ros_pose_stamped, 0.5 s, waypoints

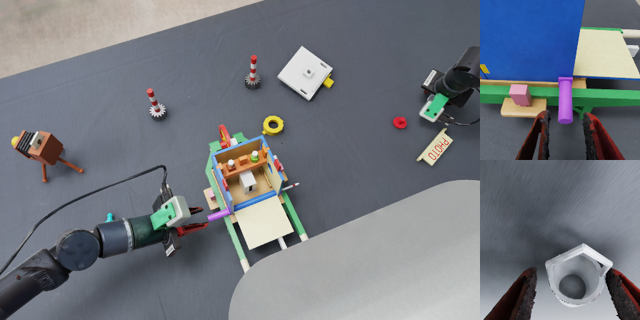R 442 -623 21, 21 -34 -92, 87 50 1, 49. L 359 85 104, -2 -87 -48, -100 3 0, 24. Camera 169 79 783, 37 -16 -91, -40 -92 0
right_pose: {position: {x: 0.4419, y: -0.6225, z: 0.0212}, orientation: {x: 0.492, y: 0.847, z: -0.097, w: 0.179}}
right_gripper: {position: 0.0491}
left_pose: {position: {x: 0.3592, y: 0.0852, z: 0.1040}, orientation: {x: 0.601, y: -0.617, z: 0.354, w: 0.364}}
left_gripper: {position: 0.0241}

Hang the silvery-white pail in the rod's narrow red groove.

right_pose: {position: {x: 0.4435, y: -0.6212, z: 0.0191}, orientation: {x: 0.489, y: 0.849, z: -0.097, w: 0.179}}
right_gripper: {position: 0.0000}
left_pose: {position: {x: 0.3593, y: 0.0853, z: 0.1039}, orientation: {x: 0.602, y: -0.616, z: 0.354, w: 0.364}}
left_gripper: {position: 0.0246}
